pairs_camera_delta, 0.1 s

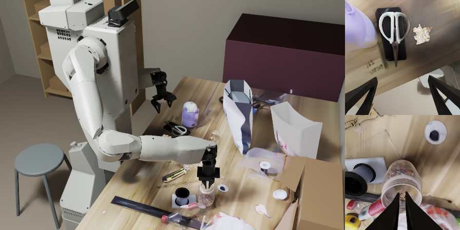R 163 331 1703, 0 83 56, 100 5 -8, 10. L -50 -39 2195, 12 88 45, -73 39 -57, 90. Camera 1347, 0 -83 -56

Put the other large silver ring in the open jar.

R: position x=-1 y=+5 z=+6 rotation rx=-0.1 ry=-0.7 rz=+0.2 grip=-6 | L: position x=+2 y=+0 z=-4 rotation rx=-0.3 ry=+0.3 rz=-0.1 grip=+1
